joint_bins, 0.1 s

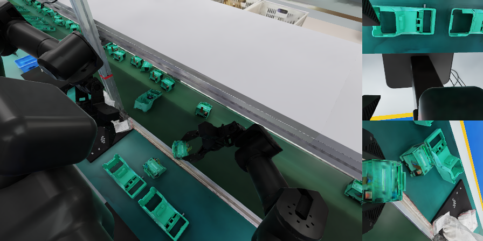R joints -71 -39 94 -75 -30 -25 72, 390 -18 77, -41 59 -69, 70 69 18, 70. L joints -130 68 -117 -151 92 70 -38, 117 160 190, -43 -23 -87, -90 2 44, 108. Camera 91 -263 764, 47 41 -78, 66 -76 0

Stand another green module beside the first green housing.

125 128 135 121 142 112 144 68 128 128 128 128 128 128 128 254
